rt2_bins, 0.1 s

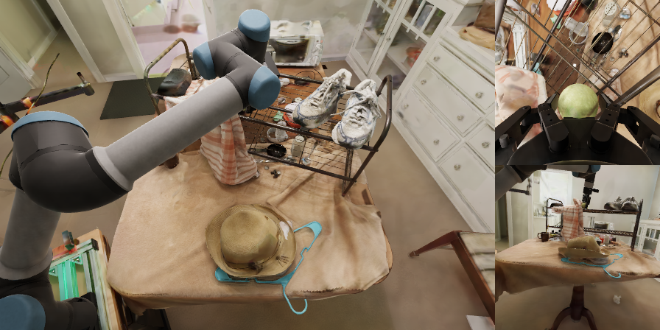R 763 299 339, 4 27 -96, -17 -95 -27, 69. Camera 456 -267 849, 29 51 -81, 87 -49 -1

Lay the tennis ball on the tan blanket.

0 128 128 128 129 129 129 169
